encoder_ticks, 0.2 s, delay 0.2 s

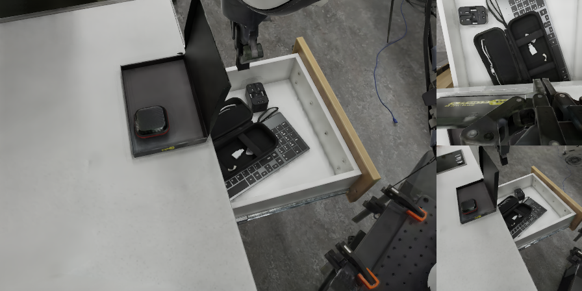R joints -10 5 14 -112 -2 116 -50, 572 38 178, -1 -2 -100, -83 56 0, 0. Camera 313 380 632, 33 -36 -87, -73 -68 0
1936,2105,2212,778,2022,3371,1476,0

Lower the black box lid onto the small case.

2002,2245,2236,937,1994,3353,1541,0
